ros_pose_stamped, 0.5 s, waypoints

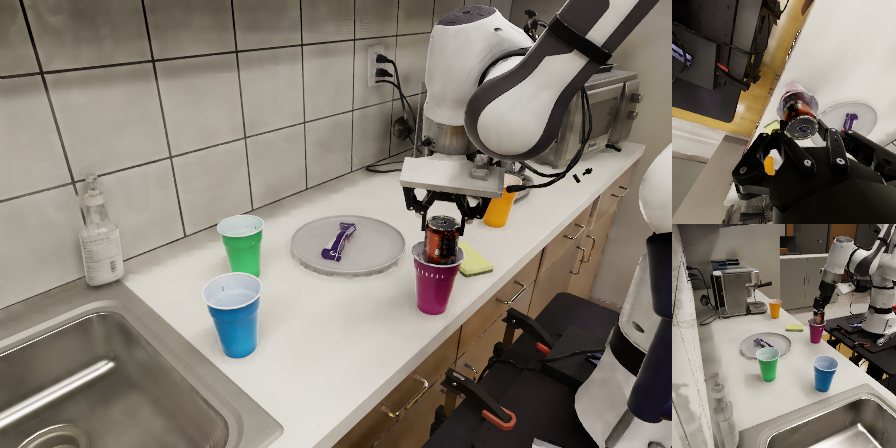R 342 -75 298, 11 -23 -97, 89 45 -1, 58. Camera 5 545 654, 61 -65 -46, -73 -69 0
pose: {position: {x: 0.3424, y: -0.0754, z: 0.2984}, orientation: {x: 0.520, y: 0.845, z: -0.068, w: 0.106}}
gripper: {position: 0.0581}

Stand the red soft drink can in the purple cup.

pose: {position: {x: 0.3472, y: -0.0774, z: 0.2718}, orientation: {x: 0.517, y: 0.846, z: -0.067, w: 0.111}}
gripper: {position: 0.0454}
